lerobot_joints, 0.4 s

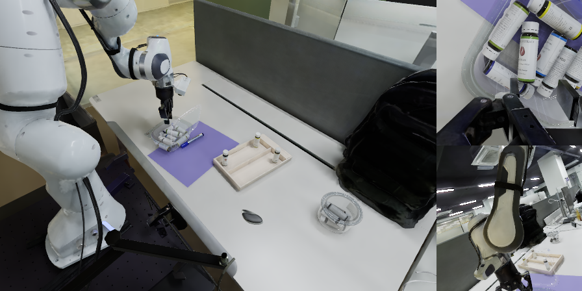R joints 23 20 9 -131 -5 145 -98, 421 264 101, -8 -8 -99, -72 -69 12, 38. Camera 43 -510 753, 47 54 -70, 75 -66 0
{"j1.pos": 23.3, "j2.pos": 20.2, "j3.pos": 9.1, "j4.pos": -131.3, "j5.pos": -5.4, "j6.pos": 144.7, "j7.pos": -98.0, "grip.pos": 46}

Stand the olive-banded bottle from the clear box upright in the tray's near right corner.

{"j1.pos": 23.8, "j2.pos": 25.8, "j3.pos": 8.1, "j4.pos": -129.7, "j5.pos": -5.9, "j6.pos": 148.9, "j7.pos": -96.4, "grip.pos": 46}
